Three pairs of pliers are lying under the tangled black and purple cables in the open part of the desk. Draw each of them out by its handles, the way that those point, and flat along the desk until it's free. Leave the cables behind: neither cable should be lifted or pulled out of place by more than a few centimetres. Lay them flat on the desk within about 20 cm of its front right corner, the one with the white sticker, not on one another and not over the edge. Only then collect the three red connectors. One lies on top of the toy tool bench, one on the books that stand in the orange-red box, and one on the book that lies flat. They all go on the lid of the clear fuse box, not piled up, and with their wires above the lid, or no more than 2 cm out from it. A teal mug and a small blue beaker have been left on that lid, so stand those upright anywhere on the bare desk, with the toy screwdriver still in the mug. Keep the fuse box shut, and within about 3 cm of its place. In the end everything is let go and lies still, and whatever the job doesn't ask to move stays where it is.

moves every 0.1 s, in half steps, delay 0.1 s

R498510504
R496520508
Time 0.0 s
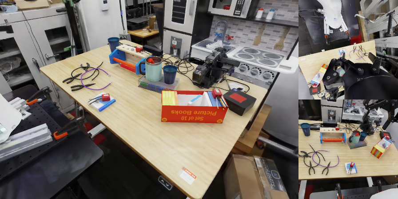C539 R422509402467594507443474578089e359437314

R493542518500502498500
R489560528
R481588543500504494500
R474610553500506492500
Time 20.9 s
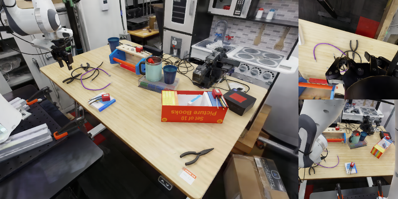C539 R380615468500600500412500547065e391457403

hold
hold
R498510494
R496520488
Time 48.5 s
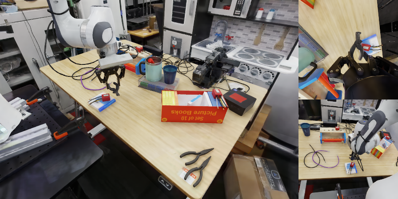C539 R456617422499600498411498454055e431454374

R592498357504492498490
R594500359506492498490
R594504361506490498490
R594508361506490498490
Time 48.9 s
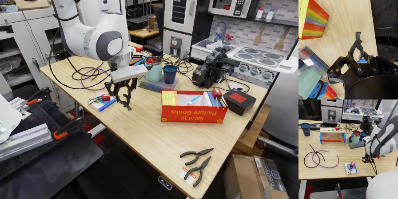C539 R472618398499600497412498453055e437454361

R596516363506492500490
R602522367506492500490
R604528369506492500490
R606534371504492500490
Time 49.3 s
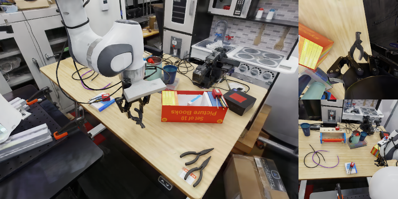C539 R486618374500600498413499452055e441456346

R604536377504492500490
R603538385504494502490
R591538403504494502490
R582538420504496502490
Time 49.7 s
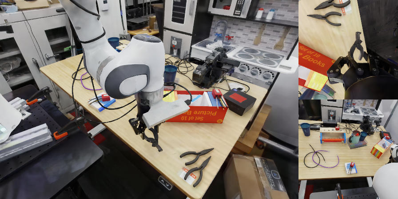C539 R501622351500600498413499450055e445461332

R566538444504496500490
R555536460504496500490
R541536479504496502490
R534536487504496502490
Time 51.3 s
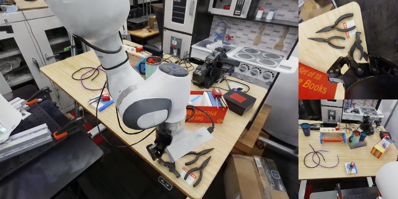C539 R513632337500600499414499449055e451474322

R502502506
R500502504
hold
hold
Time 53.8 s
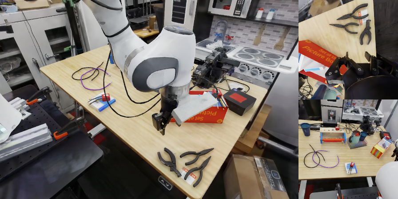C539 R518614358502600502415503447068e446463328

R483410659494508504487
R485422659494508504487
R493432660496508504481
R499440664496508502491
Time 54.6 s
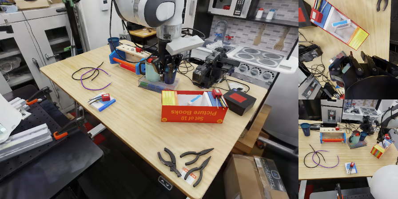C539 R517592409502600500414502448038e442457351

R497484684500508504500
R493492686500508504500
R493496676500508506500
R493498664500508506500
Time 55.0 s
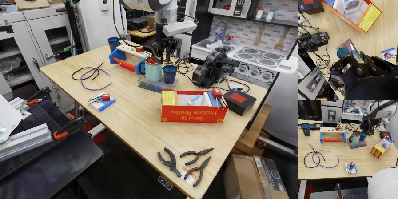C539 R516587435502600500414502449034e443461362

R498500638498508504500
R499504616498508504500
R503506586498506504500
R504506564498506504500
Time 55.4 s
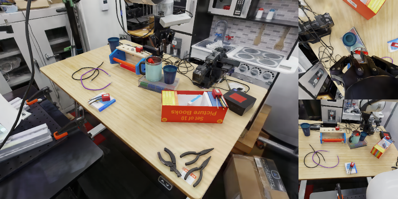C539 R515586455501600500413501450034e444468372

R503506538498506502500
R503506522498506502500
R498506512498506502500
R496504508498506502500
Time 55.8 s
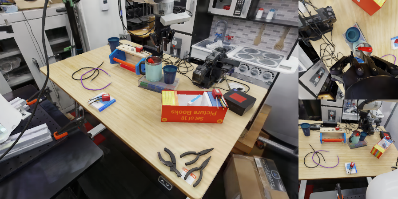C539 R516586461501600501413501451034e445472376

R494504508
R492504508
R492502508
R494502506
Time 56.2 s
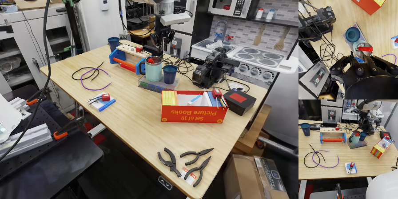C539 R516587461501600500412501452034e445473376

hold
hold
hold
hold
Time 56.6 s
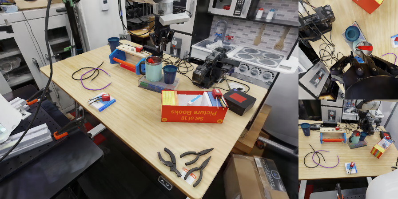C539 R515587462500600500412500453034e445473377

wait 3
R496510500
R494518500
R492536500
R490552502
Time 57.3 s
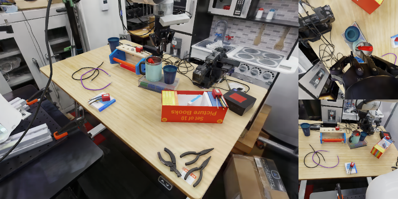C539 R515588462500600499412499453034e445474378

R494558504
R498558506
R502550506
R506540506
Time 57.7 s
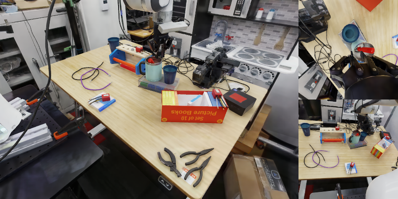C539 R513596461497600499412497453034e446477379

R510530508502498494500
R512524508502498494500
R512520508502498494500
R512518508502498492500
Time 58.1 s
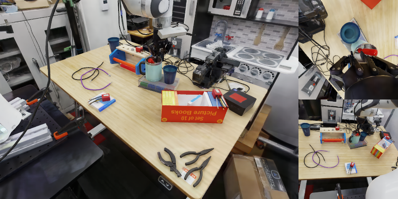C539 R512600461497600499412497454034e447479379

R512512508502498492500
R512508508502498492500
R512504508502498492500
R512502508502498494500
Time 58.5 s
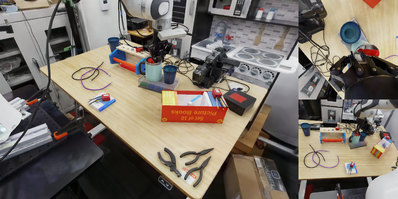C539 R512602461497600499412497454034e447480380

R510502506502498494466
R508502504500498494466
R504502504500498496469
R502502502500500498479
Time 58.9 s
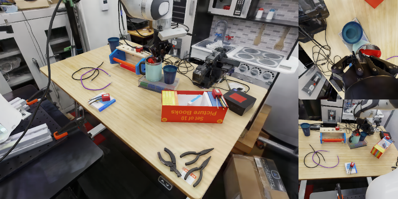C539 R514602462499600500412499453017e447481380

R500500500500500500489
R500502498500500500495
R500500496500500500495
R500500496500500500495
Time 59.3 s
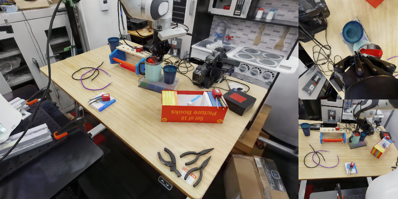C539 R514602462500600500412500453006e447481380

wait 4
R500494496
R500486496
R500474496
R500462496
R500454498
R498446498
R494450498
R490458498
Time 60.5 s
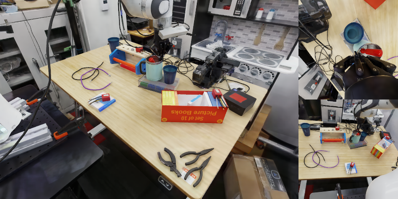C539 R515600462501600500412501453006e447480380

R486466496
R484470494
R484472494
R484472494
R484474494
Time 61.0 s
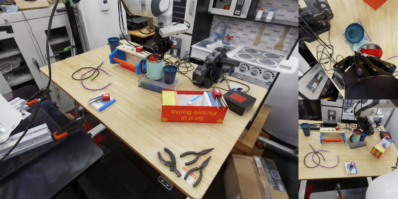C539 R516598462502600500412502453006e446479380

R486478496
R490488498
R494496498
R498504500
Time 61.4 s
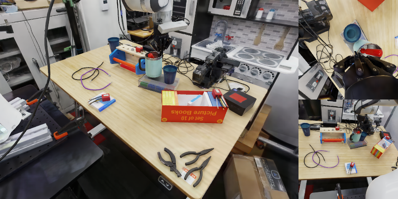C539 R514595462501600499412500453006e445476379

R500506500
R502506502
R504504504
R504502506
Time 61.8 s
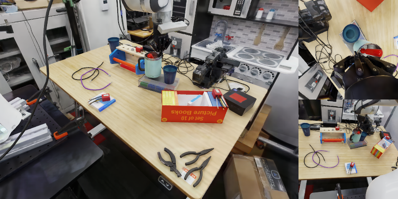C539 R513595461500600499412499453006e445476379

R504502506
R504502506
R504502506
R504502506
R496502498
R488500488
R469498469
R450494447
R437488406
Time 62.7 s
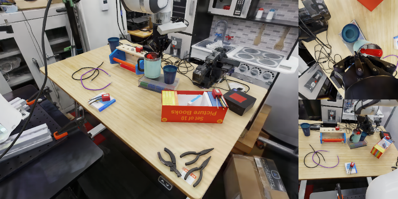C539 R512596460499600500412499452006e445475377

R432480368
R439488340
R449498323
R459516339
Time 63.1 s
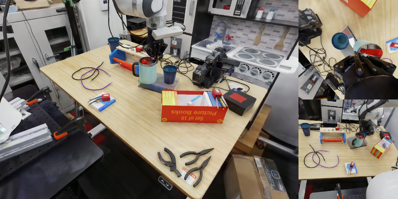C539 R506597446499600500412499452006e443466370

R468530361
R477538401
R484542430
R489538460
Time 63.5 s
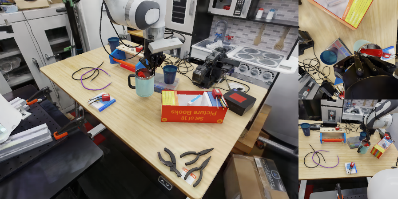C539 R503602426498600500411498454006e442460362

R495536478
R500532490
R502532496
R502528498
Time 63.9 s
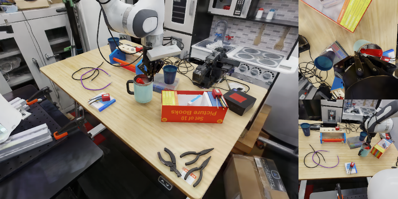C539 R501607422498600500412498453006e443461361

R504526500
R506518502
R508512502
R508508502
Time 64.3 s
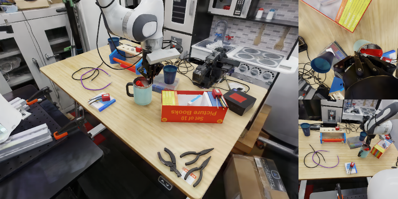C539 R500610422498600500412498453006e444462362

R510506502
R510506502
R506506502
R504504502
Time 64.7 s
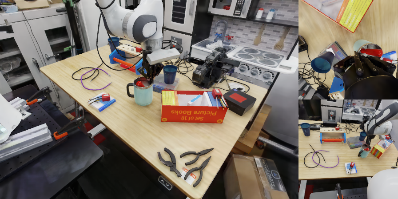C539 R501610422499600500412499452006e444463362

R502502502
hold
hold
hold
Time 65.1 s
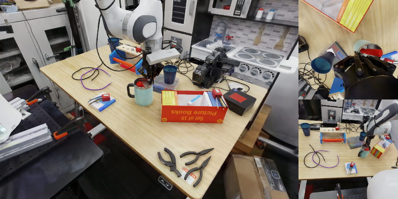C539 R501610422500600500412500452006e444463363

hold
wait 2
R500500500500500500525
R500500500500500500525
R500500500500500500523
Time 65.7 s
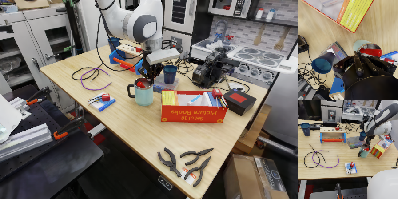C539 R502610422500600500412500453012e444463363

R496502498500500502514
R496502498500500502505
R496502498
R496502498
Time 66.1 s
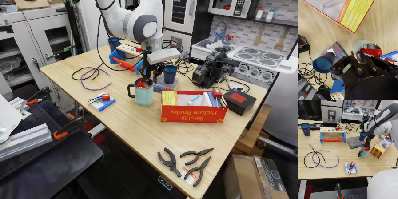C539 R502610422500600500412500453031e444463363

R496502498
R496502498
R496502498
R496502498
R496502498
R496490498
R498478498
R500454504
R502432506
R513422520498510498500
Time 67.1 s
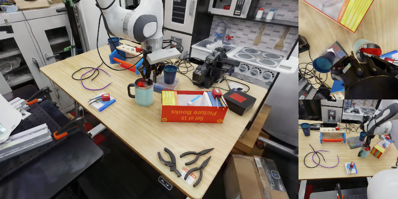C539 R502609423500600501412500453031e444463362

R521418531500522496500
R529428547500540494500
R534442561500556494500
R538456571498568492500
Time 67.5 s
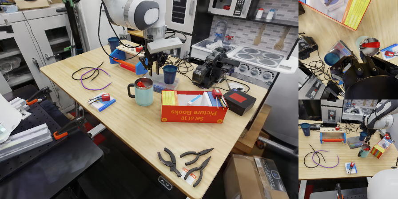C539 R505599428502600502407502464031e441459363

R542466577498574490500
R546476577498574490500
R546486577498570490500
R546498569498560492500
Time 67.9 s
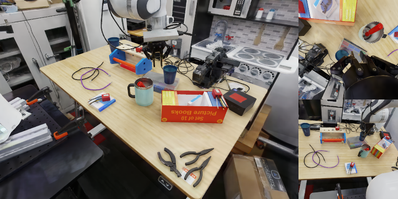C539 R510594438507600501400507499031e439460370

R546504561498550494500
R542508551498538496500
R537506545498528496500
R529504531498518498500
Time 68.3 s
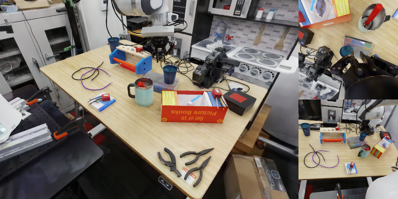C539 R515594446509600498403509522031e438464377

R521502521498512498500
R514500514498506500500
R510500508
R506498506
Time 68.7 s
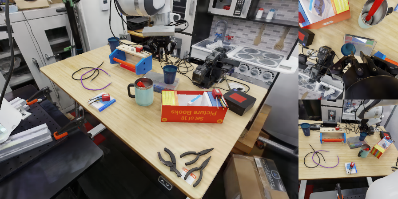C539 R517594449510600498404510527031e439467379

R504498506
R504498506
R502500506
hold
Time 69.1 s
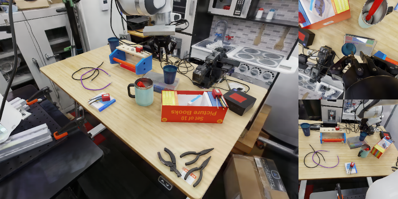C539 R518594449510600497405510528031e439467380

hold
hold
hold
hold
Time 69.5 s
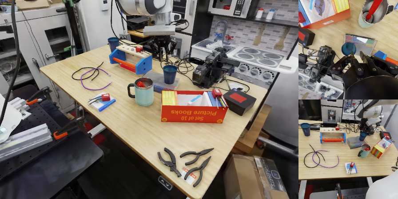C539 R518594450510599497405510528031e439468381

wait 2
R500508500
R500518500
R500536500
R502552500
R504558502
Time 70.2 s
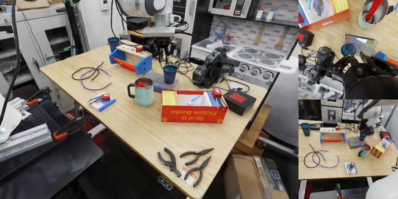C539 R517597449509600496405509528031e440469381

R506558506
R508550508
R510542510502500494500
R510532510502500494500
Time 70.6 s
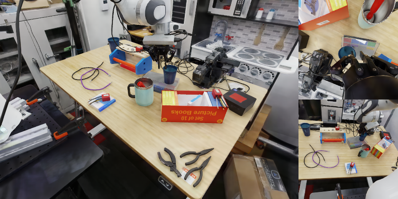C539 R517605448507600496405508529031e442473382

R510526510502498494500
R510520510502498494500
R512516508502498494500
R512510506502498494500
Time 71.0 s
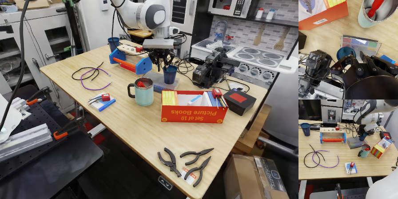C539 R517608449507600495405508529031e442476384

R510506506502498494500
R510504506502498494500
R508502506502498494500
R508502506502498494470
